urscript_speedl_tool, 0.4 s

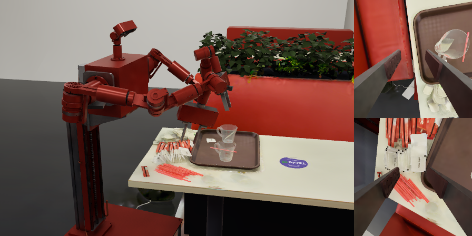R 50 711 1671, -29 95 10, 95 27 15, 52. L 262 675 2019, 30 95 -11, -33 0 -94, 47. Camera 818, 0 34 94, 100 0 0

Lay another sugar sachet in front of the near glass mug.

speedl(in_tool([-0.002, 0.010, 0.038, 0.00, 0.00, 0.00]), a=5) # right
rq_move(115) # right
speedl(in_tool([0.000, 0.000, 0.000, 0.00, 0.00, 0.00]), a=5) # left
rq_move(132) # left
